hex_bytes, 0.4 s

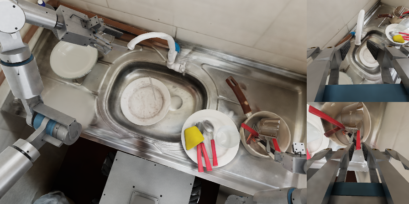R 445 768 20, 25 96 16, 97 -23 -11, 23. L -107 641 382, 61 77 20, 32 -1 -95, 48. Camera 912, 0 96 26, 100 0 0

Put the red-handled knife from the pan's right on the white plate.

8008018D38047FC803C3C800800800800800800779
